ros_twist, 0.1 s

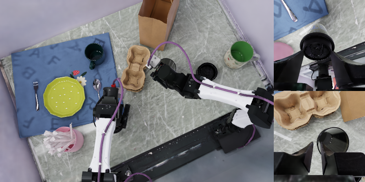R 328 -83 126, 66 23 -71, 46 -87 15, 22. L 226 186 116, 9 -8 -99, -58 -81 1, 73. Camera 66 139 1309, 20 -8 -98, -42 -91 -1

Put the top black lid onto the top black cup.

right_twist: {linear: {x: 0.001, y: 0.001, z: -0.005}, angular: {x: 0.00, y: 0.00, z: 0.00}}
right_gripper: {position: 0.001}
left_twist: {linear: {x: 0.002, y: 0.001, z: 0.061}, angular: {x: 0.03, y: 0.00, z: 0.01}}
left_gripper: {position: 0.087}
